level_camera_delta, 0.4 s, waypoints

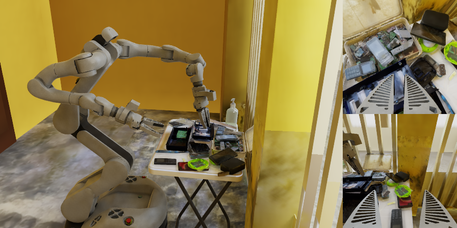R -56 647 1526, 92 38 -8, -9 1 -100, 119. L 206 710 1752, 21 97 -14, -57 1 -82, 25. Camera 843, 0 34 94, 100 0 0

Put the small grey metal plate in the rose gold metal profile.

L433514358498495497501
